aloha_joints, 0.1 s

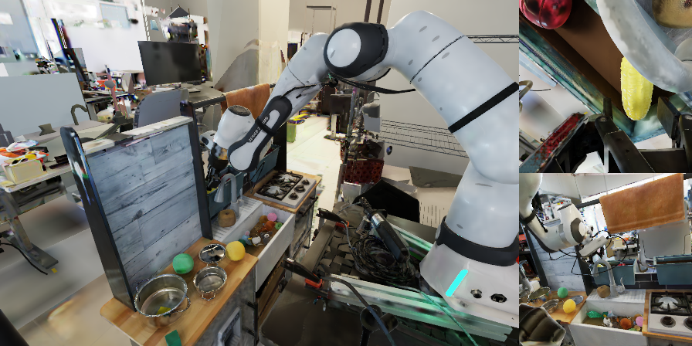R joints -14 53 10 -92 -25 172 -33, 787 -37 185, 47 0 -88, -64 69 -34, 44. Camera 143 604 669, 49 -75 -44, -84 -54 0
[-0.237, 0.923, 0.171, -1.611, -0.429, 3.005, -0.578, 0.52]

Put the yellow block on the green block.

[-0.235, 0.930, 0.170, -1.595, -0.428, 2.991, -0.590, 0.51]
